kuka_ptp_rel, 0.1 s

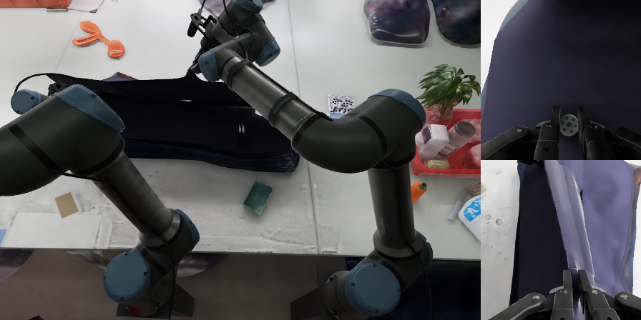R joints -50 -126 -61 -59 120 -39, 637 215 313, -4 61 -79, 99 -8 -10, 9. L joints -39 -111 -111 -27 67 47, 571 639 113, 50 -1 -87, -1 -100 0, 18. Camera -110 28 1009, 51 1 -86, 4 -100 1

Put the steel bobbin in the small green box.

R: GRIP(0.0)
L: PTP_REL {A1 0.22, A2 1.25, A3 -0.05, A4 -1.32, A5 -0.07, A6 0.23}
L: GRIP(0.0)
